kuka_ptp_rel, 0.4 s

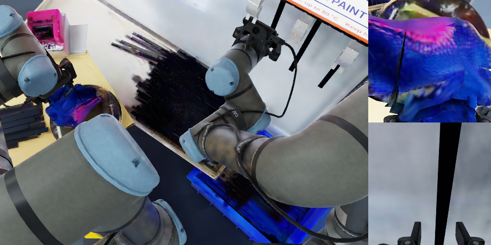R joints -53 -114 -125 -1 36 55, 640 -182 992, 72 -49 -49, -56 -83 1, 45. L joints -53 -99 -114 -64 88 173, 452 387 955, -11 -11 -99, -69 72 0, 62. Camera 44 39 1903, 33 1 -94, 2 -100 0

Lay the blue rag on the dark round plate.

R: GRIP(44.8)
L: PTP_REL {A1 -0.48, A2 2.57, A3 -3.20, A4 0.53, A5 -0.03, A6 1.41}
L: GRIP(22.9)
